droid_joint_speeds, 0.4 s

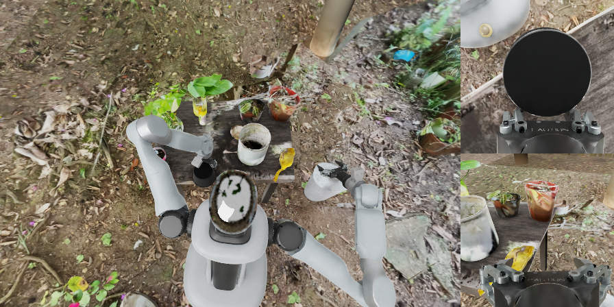R joints -130 28 103 112 64 -34 -34, 416 -452 256, 75 31 -59, 36 -93 -2, 101. L joints 118 66 -55 -108 33 -24 19, 425 164 42, 10 -5 -99, 40 92 -1, 60. Camera -169 3 1377, 46 3 -89, 11 -99 2

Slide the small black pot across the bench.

[0.00, 0.00, 0.00, 0.00, 0.00, 0.00, 0.00, 0.00, -0.10, 0.00, -0.01, -0.01, -0.06, -0.11, -0.01, 0.40]
